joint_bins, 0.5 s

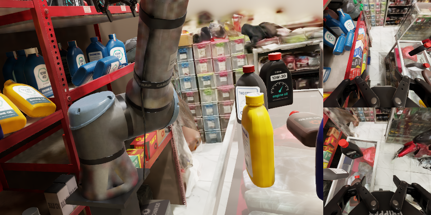R joints -54 -73 -120 -57 82 26, 460 -265 276, 36 9 -93, 16 -99 -3, 88. L joints -44 -53 -111 -85 69 41, 376 446 418, 49 -2 -87, 1 -100 3, 88. Camera -555 -6 380, 89 35 -28, 32 -93 -16

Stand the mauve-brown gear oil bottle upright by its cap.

164 87 113 170 127 150 255 128 128 128 128 128 128 255
